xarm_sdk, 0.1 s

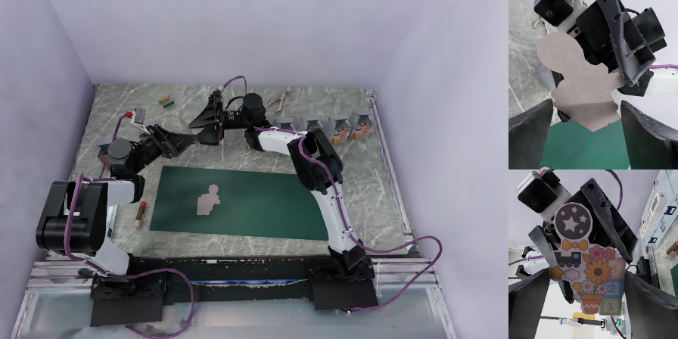R 383 113 210, -7 100 5, 2 5 -100, 73. L 369 132 205, 67 -74 7, -53 -41 74, 68. Camera -160 24 952, 48 -9 -87, -8 -100 6
right.set_servo_cartesian([383.4, 113.1, 209.8, -87.0, -1.2, 4.0])
right.set_gripper_position(710)
left.set_servo_cartesian([369.4, 131.6, 204.6, 84.6, -41.8, 45.6])
left.set_gripper_position(660)

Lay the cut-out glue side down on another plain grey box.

right.set_servo_cartesian([383.3, 113.1, 209.5, -87.0, -1.2, 4.0])
right.set_gripper_position(645)
left.set_servo_cartesian([369.4, 131.6, 203.5, 85.2, -41.4, 45.2])
left.set_gripper_position(840)
